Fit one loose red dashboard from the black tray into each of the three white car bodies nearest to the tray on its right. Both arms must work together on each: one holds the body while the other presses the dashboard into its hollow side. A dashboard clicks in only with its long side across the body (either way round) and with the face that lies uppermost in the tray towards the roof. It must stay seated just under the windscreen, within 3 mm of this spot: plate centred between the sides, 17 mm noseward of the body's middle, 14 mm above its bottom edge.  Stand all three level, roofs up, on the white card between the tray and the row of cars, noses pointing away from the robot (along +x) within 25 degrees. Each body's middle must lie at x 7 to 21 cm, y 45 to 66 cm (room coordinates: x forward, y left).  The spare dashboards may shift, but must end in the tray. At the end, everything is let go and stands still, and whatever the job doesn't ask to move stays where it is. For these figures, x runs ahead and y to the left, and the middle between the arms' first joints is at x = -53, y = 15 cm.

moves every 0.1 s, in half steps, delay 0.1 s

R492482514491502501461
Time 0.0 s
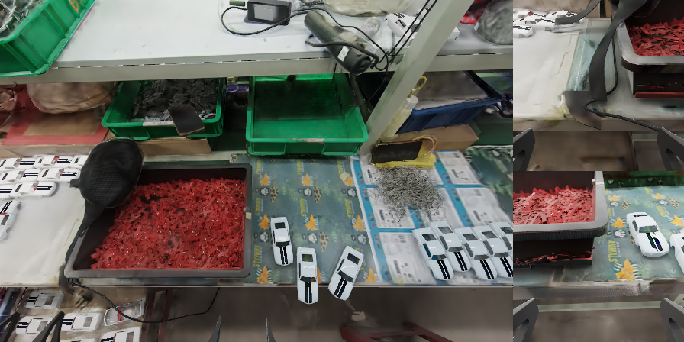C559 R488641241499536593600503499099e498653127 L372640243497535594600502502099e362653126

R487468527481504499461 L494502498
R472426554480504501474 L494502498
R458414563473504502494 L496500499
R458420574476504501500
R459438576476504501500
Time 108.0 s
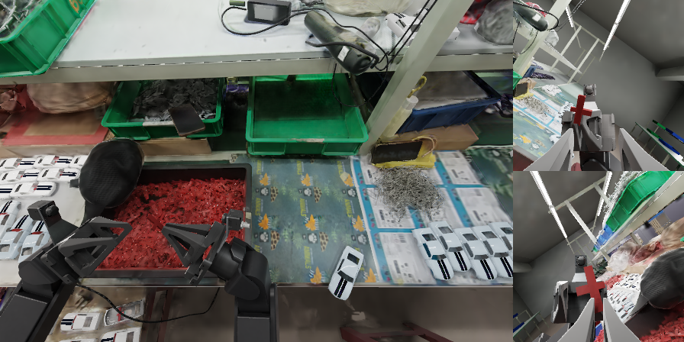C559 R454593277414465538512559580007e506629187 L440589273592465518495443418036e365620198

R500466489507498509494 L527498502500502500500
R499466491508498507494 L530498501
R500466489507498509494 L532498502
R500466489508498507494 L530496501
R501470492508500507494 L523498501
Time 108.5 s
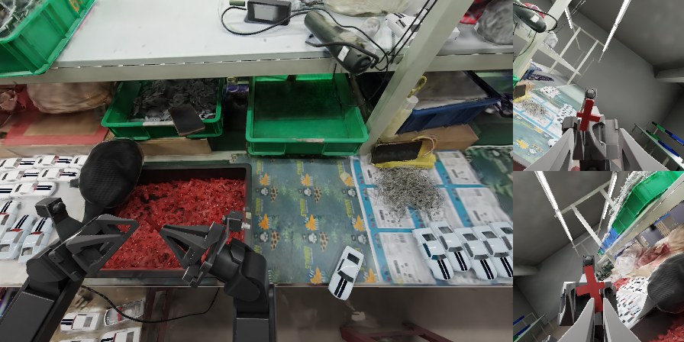C559 R454592276415462536508559580007e506630186 L443588274592464518494443418036e368619199

R500472494507500505494 L520502499
R500474494507500505494 L518504498
R500472494507500505494 L516504498
R500472496507500505494 L517502496
R500478496 L517502496
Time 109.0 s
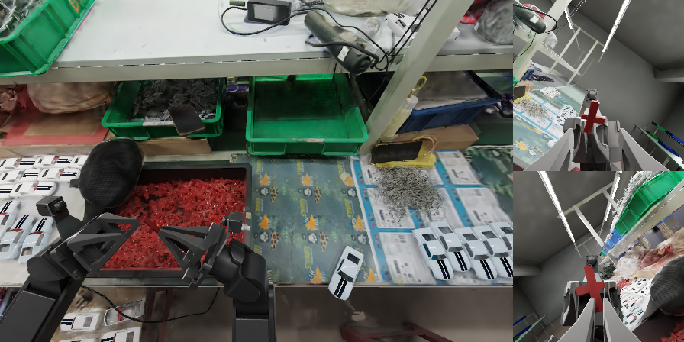C559 R454590275416460535507558581007e505630186 L444588275592464518494443418036e369619200

R501486498 L514502497
R503490499 L509502499
R502494501
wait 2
L506498500508498501500
L513494501516492502500
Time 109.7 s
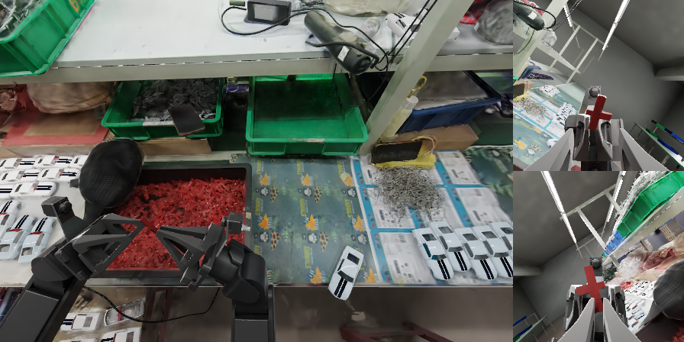C559 R454589274416459535506557582007e505630186 L446588274592465517495444417036e370618200

L518490503520488504500
L515490500521490502500
L511488500519492501500
L510492502510494502500
L507490503505496498500
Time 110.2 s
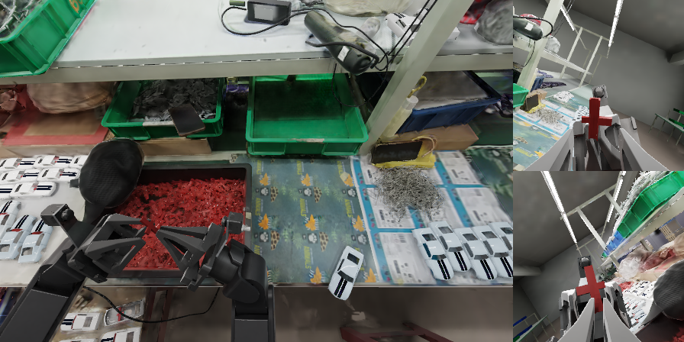C559 R454589274416459535506557582007e505630186 L451588274592467519504459409036e372617201

L509488504505496498500
L509486504505496498500
L503490503e495490507
L495494502e490492505
L493500502
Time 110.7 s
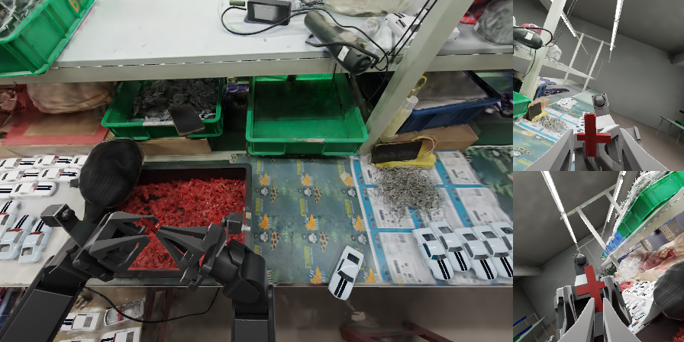C559 R454589274416459535506557582007e505630186 L455585274591464520506463407036e373616202

L490500503
L490498503
L490500503
L490500503
L490502503
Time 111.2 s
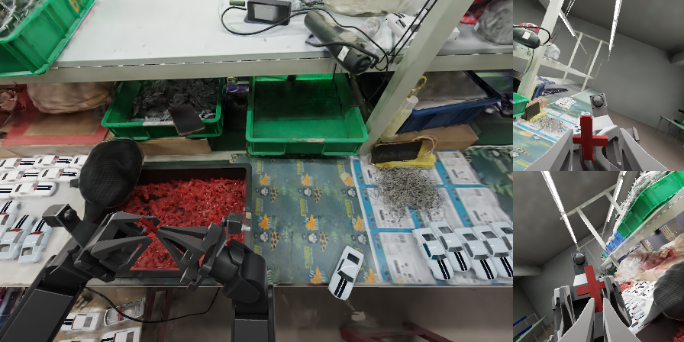C559 R454589274416459535506557582007e505630186 L455585274591464520506463407036e373616203

L496500500
hold
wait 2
L495502502
L490502503
L492502503
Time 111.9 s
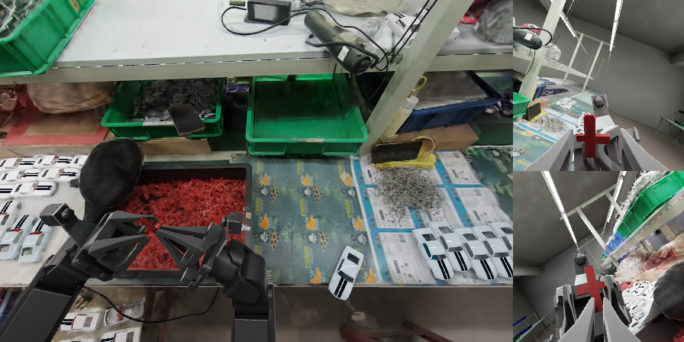C559 R454589274416459535506557582007e505630186 L454585274591464520506463407036e373616203

L495500502
hold
hold
L497500501500500500473
L499500502500500500473
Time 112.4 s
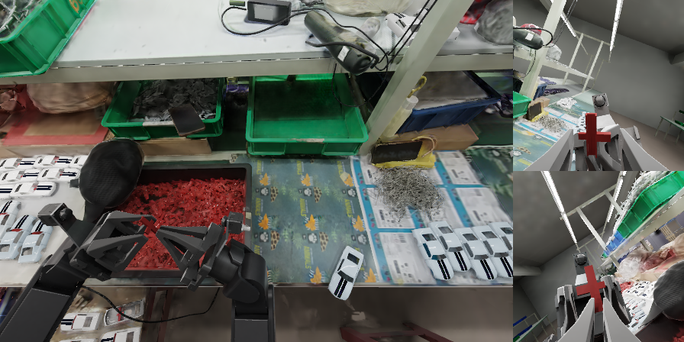C559 R454589274416458535506556582007e505630186 L453585275591464520506463407030e372616202

L500500500500500500485
L500500500500500500487
L500500500500500500487
L500500500500500500487
R500500500498500499514
R500500500498500499514
R500500500500500500512
hold
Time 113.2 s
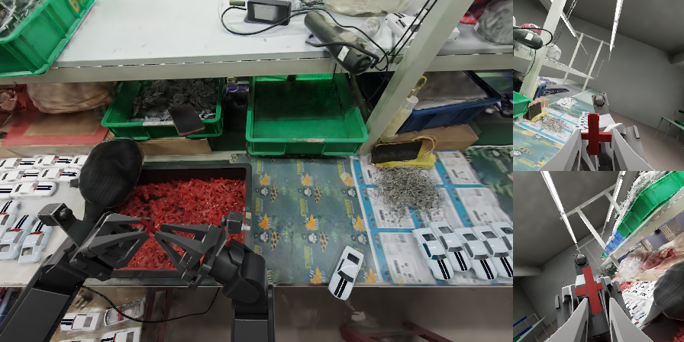C559 R454589274416459535506557582018e505630186 L453585275591464520506463407024e372616202

hold
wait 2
R516502498
R532506495499502497500
R553514495497510492540
R576516491494516489540
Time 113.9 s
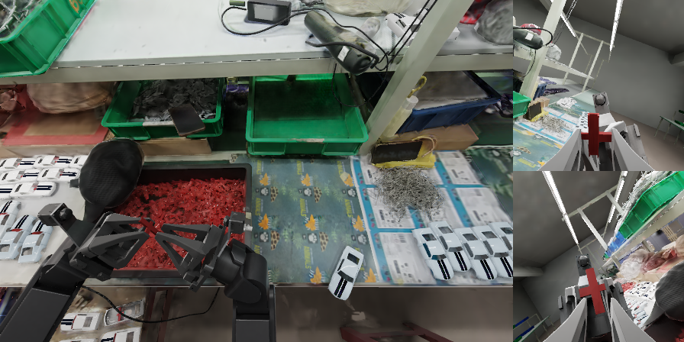C559 R456588274416458535506557582026e507630185 L453585275591464520506463407024e372616202

R584528488488522482539
R579536486485526477520
R574528482487528478508
R574524482487528478500 Le491492505
R545512483495516485500 Le491492505
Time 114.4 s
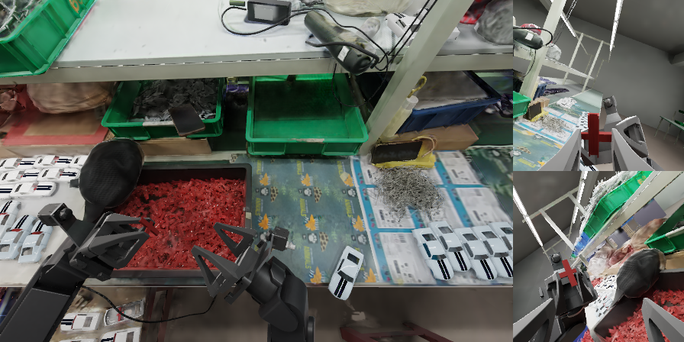C559 R475595273421476556530565570071e518633175 L453585274591464520506463407024e372616203

R547514484495516485500
R558526489487524480500 L497496503
R549522485491516484500 L499496502
R552516484493516484500
R560524489487524480500
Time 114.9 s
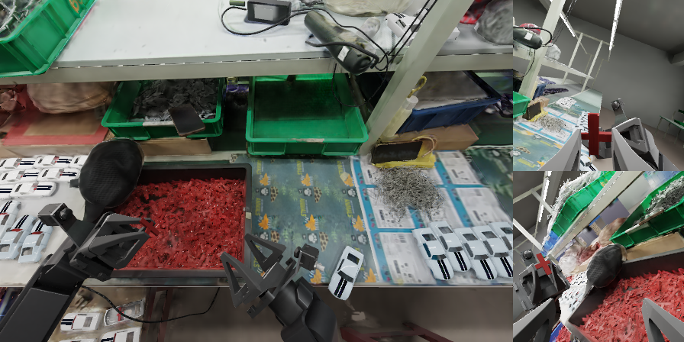C559 R487599271429491570548566558071e526634166 L453585274591464520506463407024e371615203

R544514485493516484500
R553516484493518484500e521502469
R560526489486524482500e518500471
R542518486490516487500
R548516487491516484500
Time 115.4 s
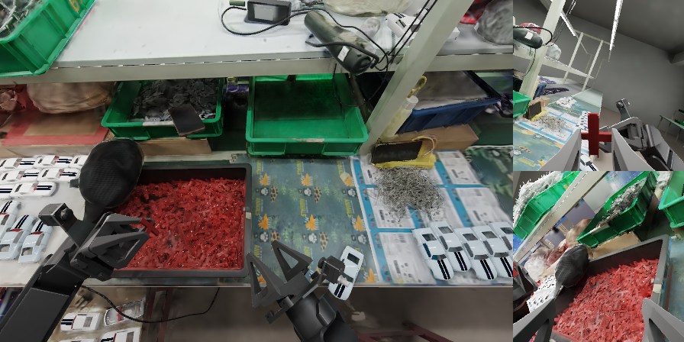C559 R499604270442506581565564541071e530634160 L453585274591465520506463407024e371615203

R563522488487524480500
R550518487491518484500 Le492492503
R548516487491516484500 Le491492505
R559524487487524480500
R546518486490516483500
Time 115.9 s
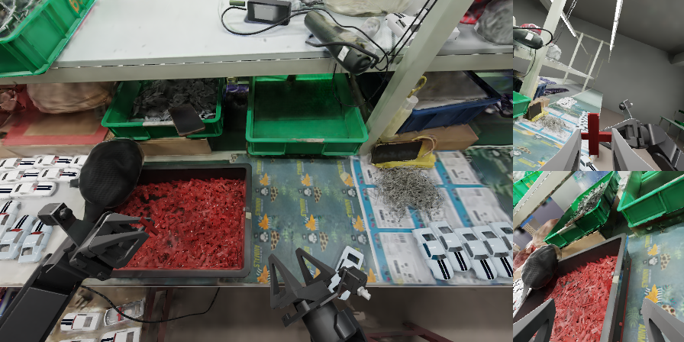C559 R511608269459520589578558523071e534633156 L453585275591464520506463407024e370614204

R546516486491516486500
R563522488486524482500
R546518488489516485500
R547518489490516483500
R559526487487522480500
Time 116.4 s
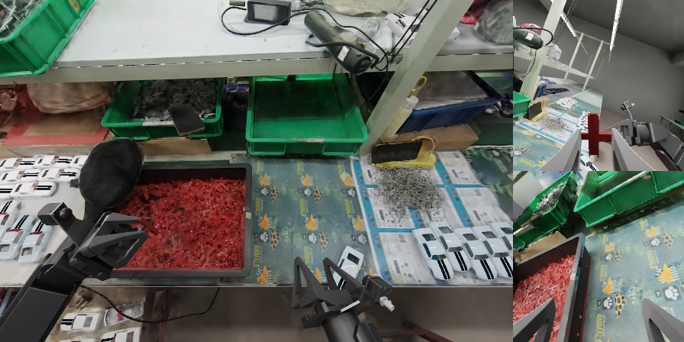C559 R523612267477533592587550504071e539630153 L453585275591464520506463407024e370614204

R544520487489514485500
R544522487487514484500
R555528487485522479500
R540520490489516485500
R539526489487514484500
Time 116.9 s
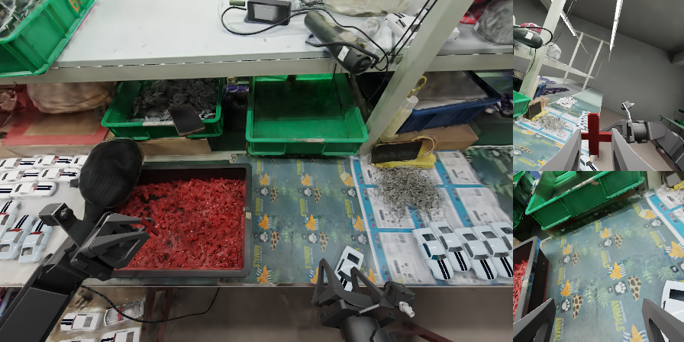C559 R537616265498543590591538484071e542628151 L453585275591465520506463407024e370614204

R552538488482522480500
R555548487481526477500e504496501
R549556489481528477500e495502507
R530568495481526482500
R512572498482520486500
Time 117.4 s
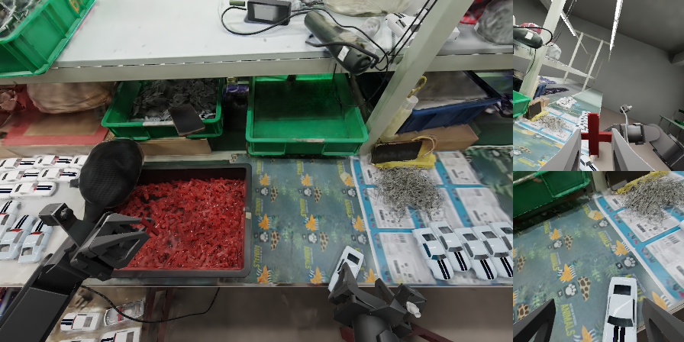C559 R550623262527551582589518459071e543627152 L453585275591465520506463407024e370614204

R500564500485514490500
R502546501488510491500 Le492492503
R499536502490508492500 Le492492503
R500534500492508493500
R495532502493506495500 L497498503
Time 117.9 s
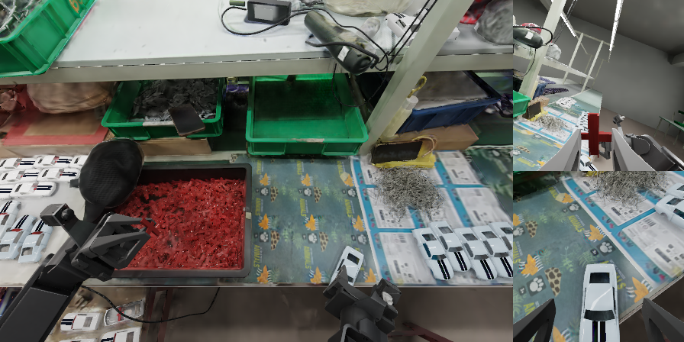C559 R552635261541556573585507447071e540628154 L453586274591464520506462408024e369613204

R496528500493506495500
R497524501495506496500
R497522501496504494500
R496524500494504493500
R496522500495504496500
